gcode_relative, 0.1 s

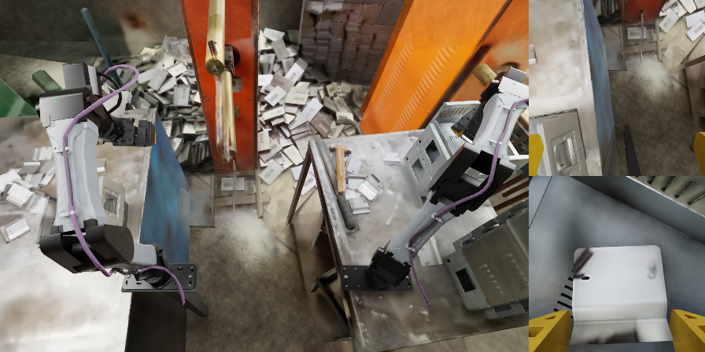R 350 -593 215, 16 -33 -93, -85 -52 4, 60. L 273 358 309, 45 0 -89, 0 -100 -1, 93. Camera -199 22 899, 52 -1 -85, 0 -100 1

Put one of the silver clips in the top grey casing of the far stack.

T1 G91 G1 X0.2 Y0.0 Z0.4 A0.0 B0.0 C0.0 S73.0
